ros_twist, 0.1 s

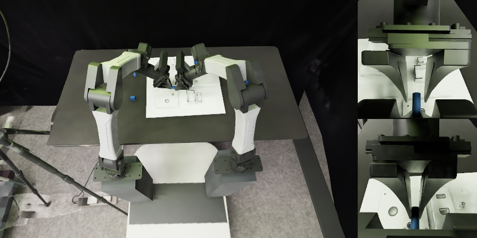R 382 -18 64, 7 82 -57, 100 -8 0, 30. L 385 19 66, -7 -82 -57, -100 8 1, 11. Camera -192 2 830, 46 -2 -89, -6 -100 -1

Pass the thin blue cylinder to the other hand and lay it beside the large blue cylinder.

right_twist: {linear: {x: -0.015, y: -0.096, z: -0.003}, angular: {x: 0.00, y: 0.00, z: 0.00}}
right_gripper: {position: 0.029}
left_twist: {linear: {x: 0.013, y: 0.053, z: -0.002}, angular: {x: 0.00, y: 0.00, z: 0.00}}
left_gripper: {position: 0.000}
